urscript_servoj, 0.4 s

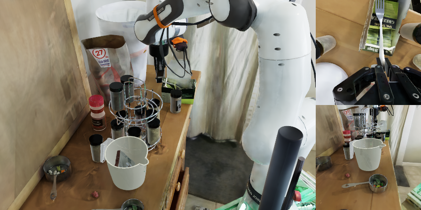R joints 9 17 -6 -113 0 130 -64, 606 28 105, 1 0 -100, -93 37 -1, 11. Camera -395 567 797, 71 -38 -59, -47 -88 0
servoj([0.1512, 0.2899, -0.1068, -1.9738, -0.0009, 2.2690, -1.1218])
rq_move(222)

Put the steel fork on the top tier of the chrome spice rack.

servoj([0.1746, 0.2811, -0.0829, -1.9225, -0.0061, 2.1993, -1.0771])
rq_move(255)
